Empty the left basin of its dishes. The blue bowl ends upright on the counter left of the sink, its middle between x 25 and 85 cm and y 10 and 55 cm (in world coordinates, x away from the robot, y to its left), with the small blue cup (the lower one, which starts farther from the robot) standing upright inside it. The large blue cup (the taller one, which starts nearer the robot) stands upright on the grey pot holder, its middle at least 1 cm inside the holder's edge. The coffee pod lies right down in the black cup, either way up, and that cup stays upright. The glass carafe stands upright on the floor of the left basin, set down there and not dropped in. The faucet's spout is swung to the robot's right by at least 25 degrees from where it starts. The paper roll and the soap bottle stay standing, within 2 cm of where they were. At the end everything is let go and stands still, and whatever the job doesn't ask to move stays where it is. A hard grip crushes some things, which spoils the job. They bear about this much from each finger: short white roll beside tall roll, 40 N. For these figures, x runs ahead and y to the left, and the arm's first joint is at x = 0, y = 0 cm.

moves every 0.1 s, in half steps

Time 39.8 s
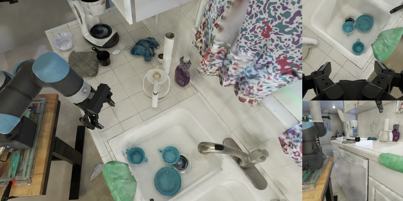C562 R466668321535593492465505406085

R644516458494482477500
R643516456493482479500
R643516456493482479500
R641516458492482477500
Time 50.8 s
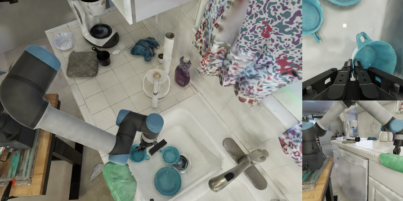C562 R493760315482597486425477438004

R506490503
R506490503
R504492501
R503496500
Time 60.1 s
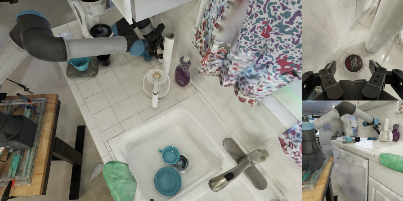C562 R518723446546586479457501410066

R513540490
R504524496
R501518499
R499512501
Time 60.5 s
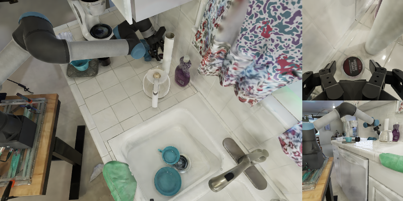C562 R519726445546586479457501410066

R499510501
R499512501
R499512501
R499508501
hold
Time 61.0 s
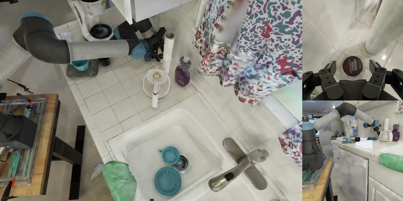C562 R519727445545587479457500410066

hold
R500502500500500500477
R500500500500500500477
R500500500500500500478
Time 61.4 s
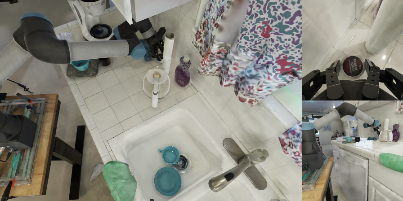C562 R519727445545587479457500410047

R500500500500500500494
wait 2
R492486503
R486474506
R476452510
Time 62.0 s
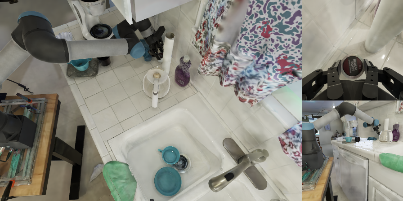C562 R517725446545587479457500410044

R473438513
R470432513
R473436513
R482458507
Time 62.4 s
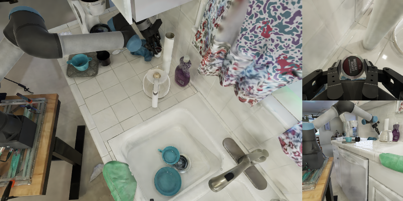C562 R513716448545587479457500410044

R492476503
R497490500
R500490500
R500490500
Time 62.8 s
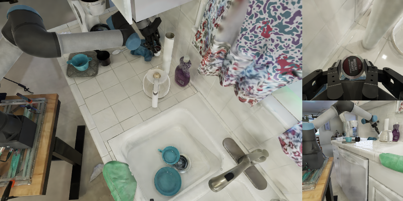C562 R512714448545587479457500410044

R500492500
R500494500
hold
hold
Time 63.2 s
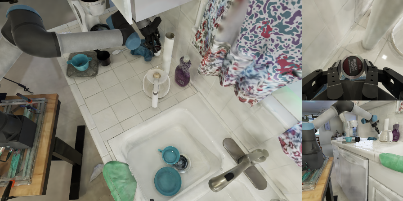C562 R512714448545587479457500410044

hold
R473490499500492500500
R446478497500482500500
R405466496500472500500
R388460496500468500500
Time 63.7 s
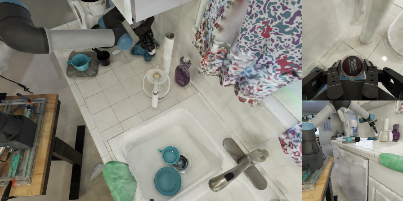C562 R501710447547587484468500405044

R373468494500462500500
R376476494500458500500
R373488494499456499500
R370494494499456499500
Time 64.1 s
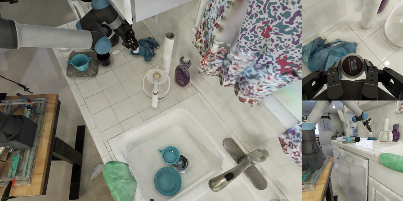C562 R478706446550587496493500400044

R367498494500456500500
R370500494500458500500
R368500496500460500500
R367500494500460500500
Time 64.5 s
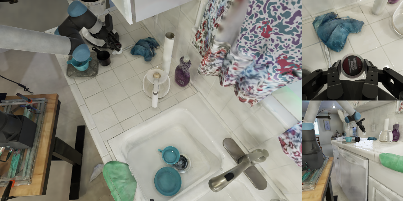C562 R453706445549587509519500402044

R373504494500456500500
R378510494500454500500
R412538497500470500500
R442562499500488500500
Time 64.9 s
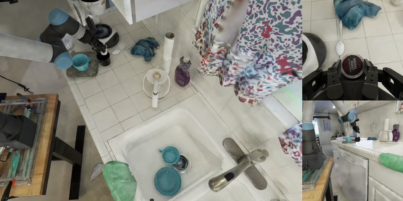C562 R434709444546586520541500409044

R477570500
R490562499
R500542500
R500532500
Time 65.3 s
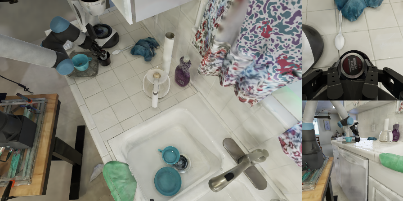C562 R432718444546586520541500409044

R500518500
R499512499
R499508499
R499508499
R499508499
R499508499
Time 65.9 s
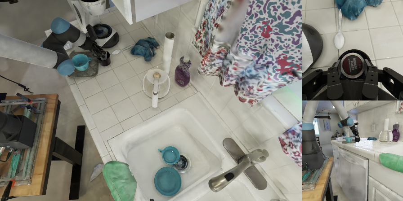C562 R432719444546586520541500409044

R500506500
hold
hold
hold
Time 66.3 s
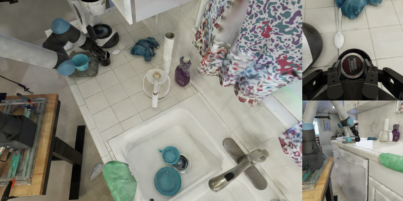C562 R432720444546587520541500409044

hold
R500498500500500500513
R500498500500500500513
R500498500500500500512
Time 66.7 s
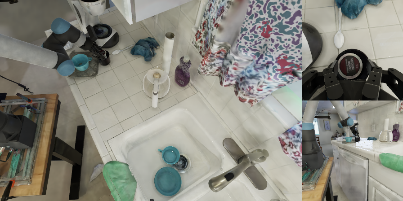C562 R432720444546587520541499409056

hold
R487470493
R473442484
R490428445499506501500
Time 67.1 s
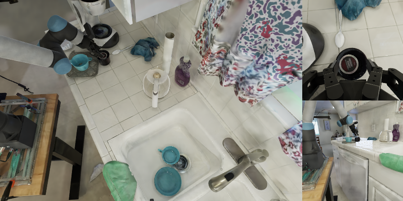C562 R430714442546587520541499409056

R516436411497514503500
R552462383496520504500
R567480380494522503500
R579496376494522503500
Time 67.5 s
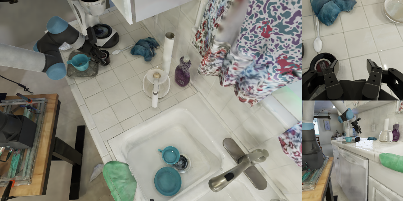C562 R439707422546588512530498405056

R579496376494524503500
R582494376494524503500
R582492378494524503500
R583494380494522503500
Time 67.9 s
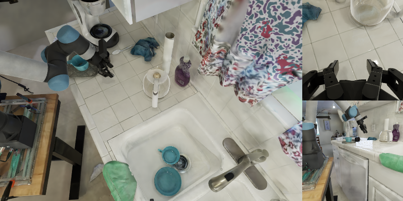C562 R454706399545589502515495401056

R585496378496522504500
R589496380494522503500
R591496381494524503500
R592496385494524503500
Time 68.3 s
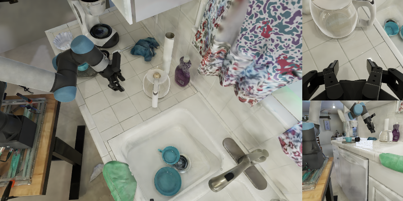C562 R470705378543590493501492400056

R593496387496524504500
R598496388496522504500
R599498390494522503500
R602498393494524503500
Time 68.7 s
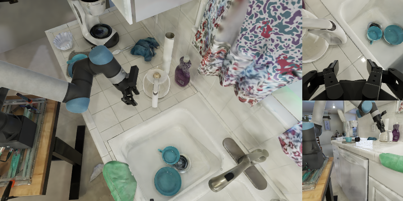C562 R487704358540590485488489401056

R603498394494524503500
R605498395496524504500
R605498398494524506500
R606498400494524506500
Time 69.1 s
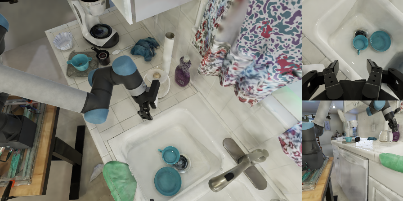C562 R507704339535591476473485405056

R608498398494524503500
R603508397494524503500
R602518395494526503500
R592546400493528504500
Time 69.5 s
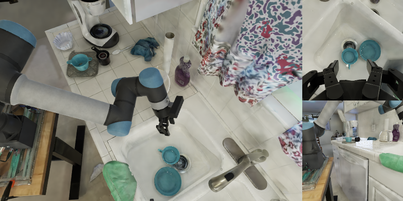C562 R526705321529590468459481411056

R583566402493530504500
R561600417493530504500
R545616426494528506500
R521636442494526506500
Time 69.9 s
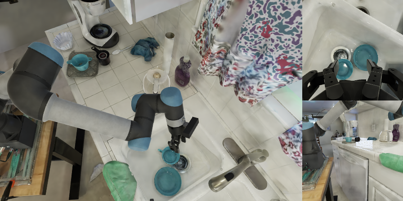C562 R537722306520589460445476420056

R511640452496524504500
R501646459494524503500
R501644459494524503500
R501644459494524503500
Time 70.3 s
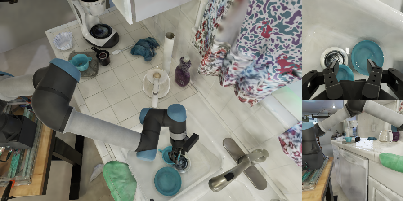C562 R537748298511588454434472430056

R501644459494524503500
R501618467496518504500
R500594475496514504500
R499548487499508501500
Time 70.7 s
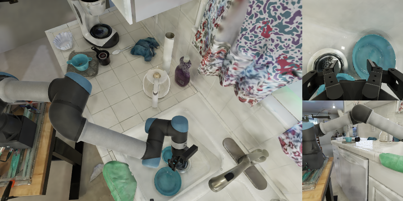C562 R538768293505587451428469438056

R499522493
hold
hold
hold
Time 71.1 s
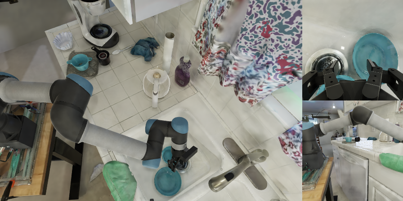C562 R538769292504587451427469439056

R499522487500500500474
R499544476499500501474
R500558469499500501475
R501556470499500501490
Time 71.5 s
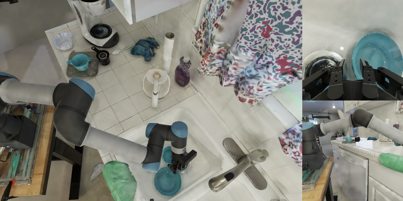C562 R538776288504587451427469439030

R501542479
R501532484
R500516494
R500508497
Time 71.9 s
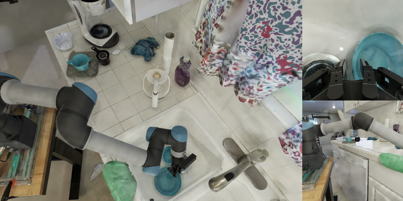C562 R538781286503587451427468440030

hold
hold
hold
R500502500500500500470
R500500500500500500470
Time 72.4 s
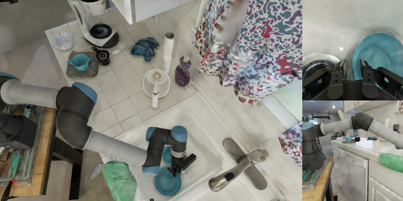C562 R538781286504587451427468440021

R500502500500500500472
R500500500500500500487
R500502500500500500491
R499502501500500500491
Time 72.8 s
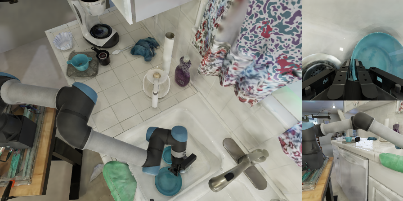C562 R538781286504587450427468440009

R497486500496500504491
R497468500494500508492
R497442506487500516492
R500424511484500518495
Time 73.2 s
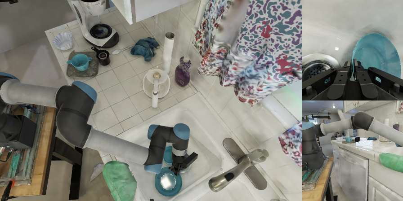C562 R537775286498584446429461441005

R501418518484500518500
R503422520486500517500
R503450514492500508496
R504472507
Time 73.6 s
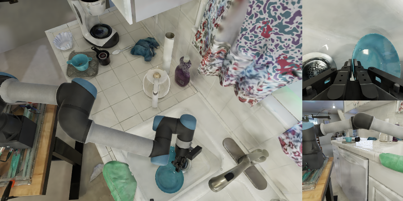C562 R537764288490579440433450445005

R501494501
R501492501
R501494501
R501492501
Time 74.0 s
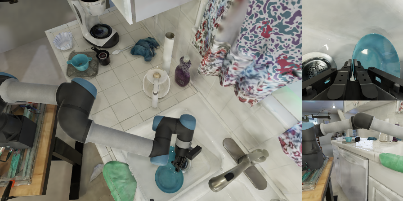C562 R537764288490579440433450445005

R503492500
R501494501
hold
hold
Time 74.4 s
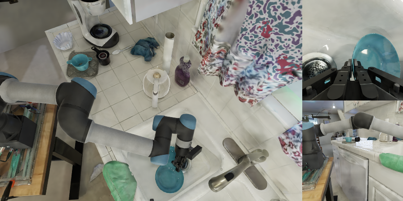C562 R537764289491579440433450445005

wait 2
R494468503
R487438504500496500496
R477394506500492500496
R473374507500490500496
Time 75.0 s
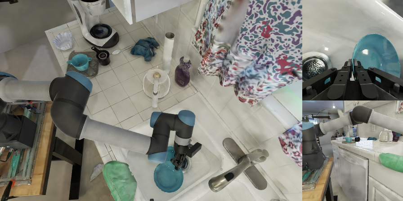C562 R535751289492579439435450443004

R469360508500490500496
R470362510500490500496
R467362513500490500496
R465362516500490500496
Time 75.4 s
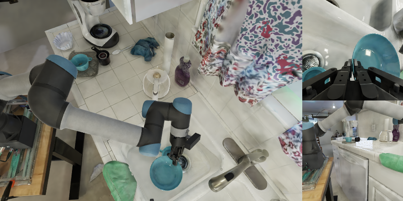C562 R529725291496579439438450439004

R452374534500488500496
R443384548500486500496
R428412575500486500496
R421434590501488501496
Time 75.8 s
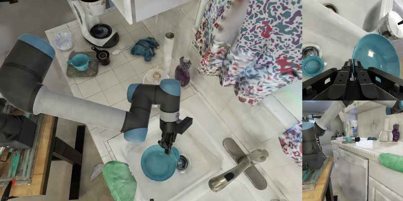C562 R518706301501579439443450435004

R414472609501490501496
R415490613500490500496
R415508616500490500496
R418508616500490500496
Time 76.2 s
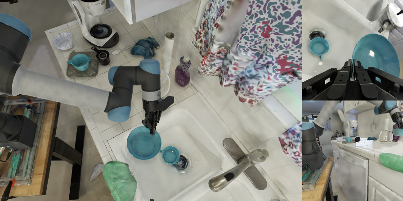C562 R503703321505579439448450431004

R421510619500490500496
R422510620500490500496
R424508622500490500496
R425508623500490500496
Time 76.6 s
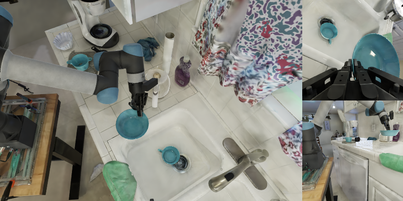C562 R489705343509579439452450428004

R428508623500490500496
R429510624500490500496
R431510626501490501496
R432510627500490503496
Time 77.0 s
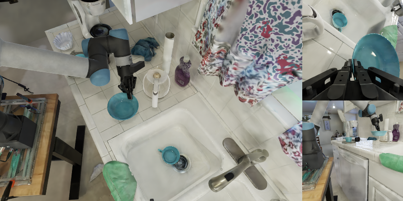C562 R476706366513579440457450425004

R432512627499490501496
R433514626499490501496
R438540616500490500496
R443566605501492501496
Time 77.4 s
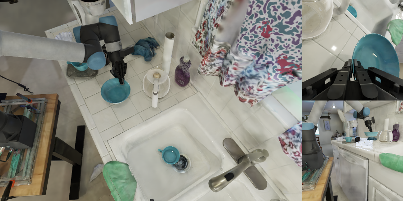C562 R465710388517579441462450422004

R463592568
R479600535
R493590507
R494574503
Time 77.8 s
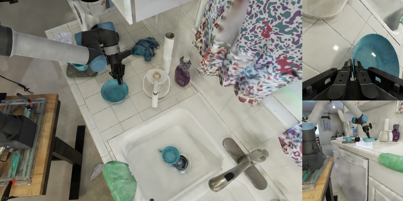C562 R462724395518579441462450422004

R497548500
R497536500
R496522499
R496516499
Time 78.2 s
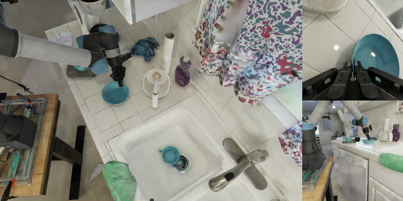C562 R462729395517579441462450422004

R496512499
R497510500
R497510500
R497510500
R499506499
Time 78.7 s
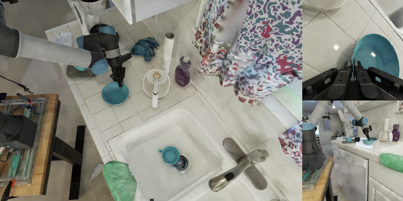C562 R461730395517579441463450422004

R499504499
hold
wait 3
R500500500500500500526
R500500500500500500526
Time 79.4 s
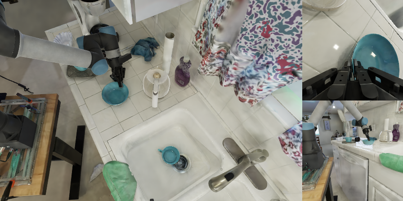C562 R461730395517579441463450422010

R494476517500500500526
R490450535500500500514
R511420511501496501500
R534406475506494503500
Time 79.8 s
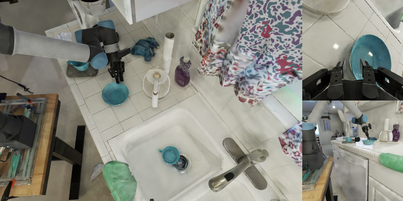C562 R461722397516580442464450421030

R559414424508490506500
R568430407510490507500
R578446391510488507500
R581448391510490507500
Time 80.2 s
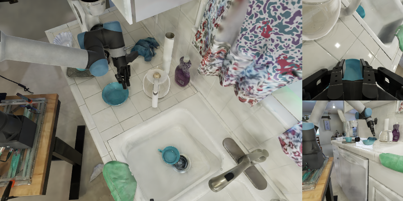C562 R473711380516584447472453416030

R586452394508490506500
R591454395508490506500
R596462398510488507500
R599468398510488507500
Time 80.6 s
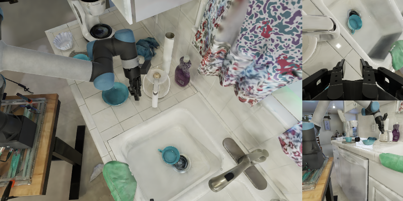C562 R489705361515587453481456412030

R605478404510488507500
R606484405510490507500
R612494411508490508500
R612502414508490508500
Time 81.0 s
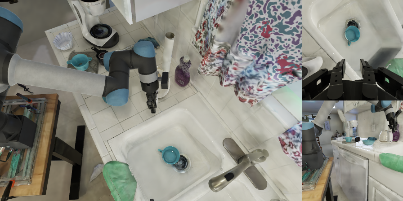C562 R508703345513591460489461409030

R606532419508488508500
R596556424511486508500
R574590438510486510500
R557608449511486511500
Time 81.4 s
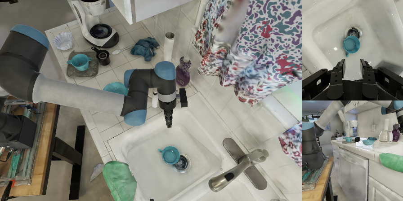C562 R524715332510594467499467406030

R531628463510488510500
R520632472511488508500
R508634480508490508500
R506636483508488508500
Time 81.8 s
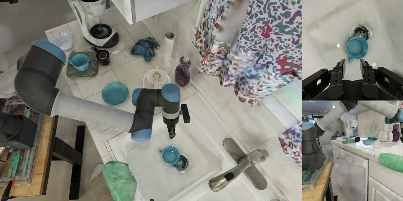C562 R527740327507596473508473404030

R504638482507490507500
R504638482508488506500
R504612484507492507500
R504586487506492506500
